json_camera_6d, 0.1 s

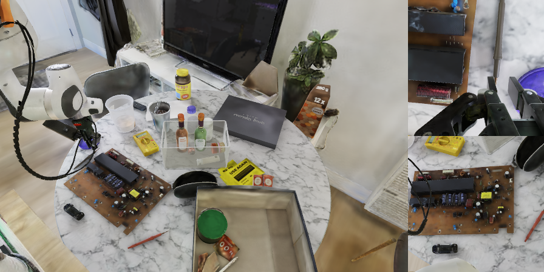R -451 39 975, -2 73 68, -87 -34 35, 22. Camera 745, 3 -73 -68
{"arm": {"position": [-0.451, 0.039, 0.975], "rotation": [-0.492, 0.585, -0.644, -0.870, -0.344, 0.352], "gripper": 0.022}}

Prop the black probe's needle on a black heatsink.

{"arm": {"position": [-0.454, 0.051, 0.978], "rotation": [-0.494, 0.583, -0.645, -0.869, -0.352, 0.348], "gripper": 0.022}}
